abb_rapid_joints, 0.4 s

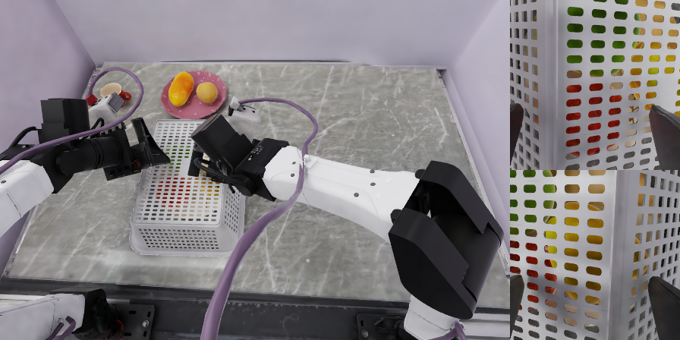R joints 54 111 81 -18 17 54, 315 93 105, 61 36 -70, 4 -91 -42, 86. L joints 1 75 48 -24 19 -17, 320 245 118, 61 -32 -73, 4 -90 43, 86. Camera -12 -25 680, 49 5 -87, 4 -100 -3
T_ROB_R: MoveAbsJ [53.6,110.7,81.4,-18.3,16.5,53.7], vmax, fine, tool0;
T_ROB_R: g_MoveTo 86.4;
T_ROB_L: MoveAbsJ [0.9,74.9,48.1,-23.8,19.2,-17.1], vmax, fine, tool0;
T_ROB_L: g_MoveTo 86.4;

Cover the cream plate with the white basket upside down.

T_ROB_R: MoveAbsJ [53.1,109.2,80.6,-18.6,16.5,54.1], vmax, fine, tool0;
T_ROB_L: MoveAbsJ [1.3,74.8,47.1,-24.8,20.9,-16.6], vmax, fine, tool0;
T_ROB_L: g_MoveTo 86.2;
